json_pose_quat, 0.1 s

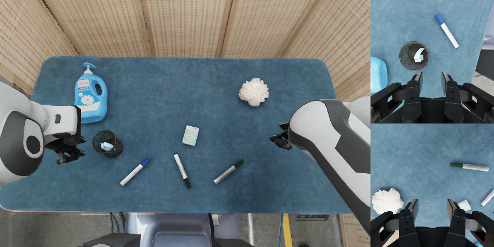R 428 -304 237, 22 25 -94, -74 68 0, 46. L 356 294 229, 2 -10 -100, -98 -22 0, 32. Camera 201 -21 832, 37 1 -93, 5 -100 1
{"right": {"position": [0.428, -0.304, 0.237], "rotation": [0.153, -0.396, 0.903, 0.070], "gripper": 0.046}, "left": {"position": [0.356, 0.294, 0.229], "rotation": [0.031, 0.780, -0.624, 0.038], "gripper": 0.032}}

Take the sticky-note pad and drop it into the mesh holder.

{"done": true}
